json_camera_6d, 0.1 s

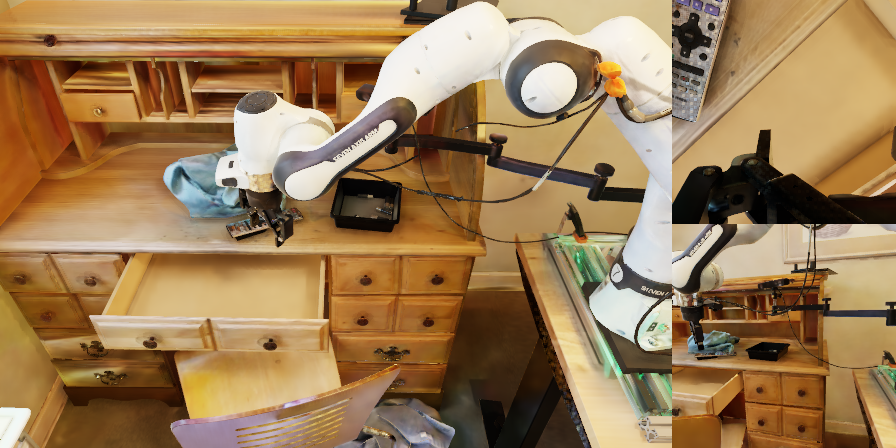R -153 22 1060, -7 67 74, 73 54 -42, 78. Camera 788, 0 -77 -63
{"arm": {"position": [-0.153, 0.022, 1.060], "rotation": [0.678, -0.514, 0.525, 0.732, 0.539, -0.417], "gripper": 0.078}}

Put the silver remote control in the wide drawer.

{"arm": {"position": [-0.156, 0.004, 1.086], "rotation": [0.729, -0.454, 0.513, 0.679, 0.573, -0.459], "gripper": 0.078}}
